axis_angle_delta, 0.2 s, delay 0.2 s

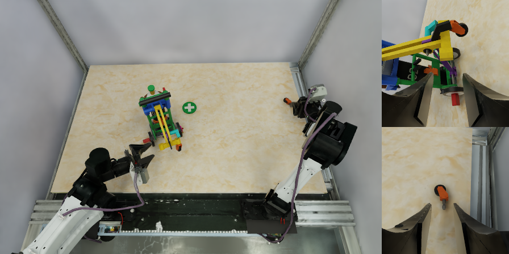R 454 -486 76, 96 16 -23, 17 -99 0, 31. L 184 135 162, 46 -86 -22, -63 -14 -76, 44. Camera -158 -46 946, 49 4 -87, 1 -100 -4

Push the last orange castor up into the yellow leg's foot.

right position: -0.1 0.0 -0.6; rotation: -0.06 0.93 0.36 1.6; gripper: 3.0
left position: 0.0 0.0 0.0; gripper: 4.4
